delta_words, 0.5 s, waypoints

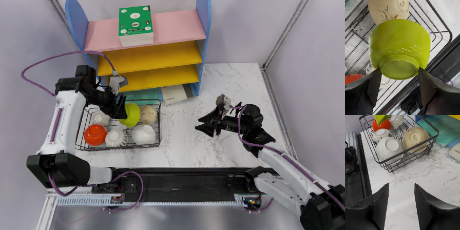R 96 640 323, -94 13 33, 35 22 91, 40. L -239 626 374, 52 81 27, 71 -23 -66, 59. Camera 859, -3 87 50, 100 3 0

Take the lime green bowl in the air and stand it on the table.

R left 31 up 25 near 21 tipaway 14 ccw 10 tipleft 4 close 1 L right 81 up 23 away 12 tipnear 6 ccw 7 tipright 28 close 18
